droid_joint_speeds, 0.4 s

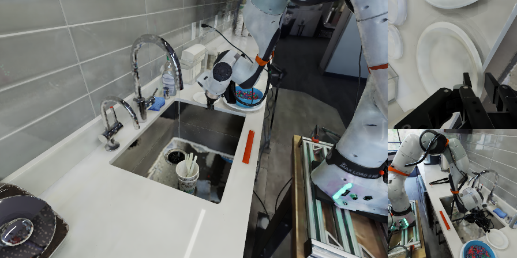R joints -2 35 -26 -118 -102 165 53, 550 -311 199, 29 -61 -73, -32 66 -68, 25. Camera 302 552 685, 28 -75 -60, -92 -39 6

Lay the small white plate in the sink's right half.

[-0.01, 0.02, 0.00, 0.02, 0.00, 0.01, 0.00, 0.73]
